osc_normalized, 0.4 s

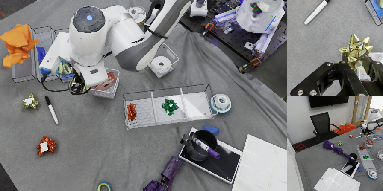R 747 -190 129, 17 -22 -96, -86 -51 -4, 32. Camera 863 257 863, -30 -34 -89, -75 66 0

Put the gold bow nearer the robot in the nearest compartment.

[-0.204, 0.223, 0.013, 0.010, 0.008, -0.049, 1.00]
